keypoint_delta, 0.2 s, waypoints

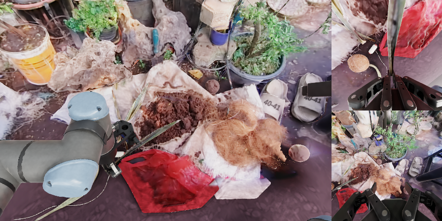R 361 336 225, -1 87 50, 100 -1 4, 88. L -178 624 94, -8 96 -26, 70 -14 -70, 9. Camera 761, 1 89 45, 100 -2 0

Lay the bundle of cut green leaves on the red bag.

L522515467479501506493499506
